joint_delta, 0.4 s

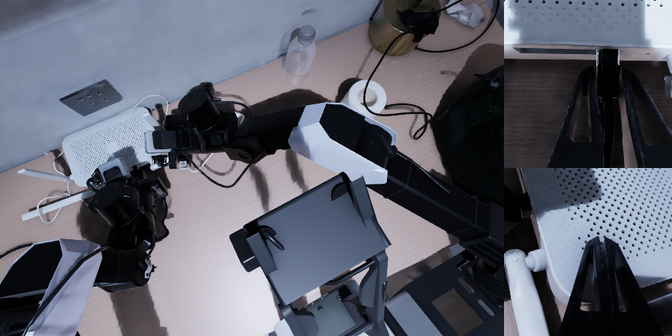R joints 39 146 -123 -16 10 -42, 495 132 48, 46 77 -44, 89 -41 21, 0. L joints -22 118 -45 -63 16 1, 454 192 26, 74 -8 -67, -8 -100 3, 10. Camera 242 25 735, 15 -8 -99, -48 -88 0

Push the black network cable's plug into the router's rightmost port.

R498510506521498501500 L499499500501501500524
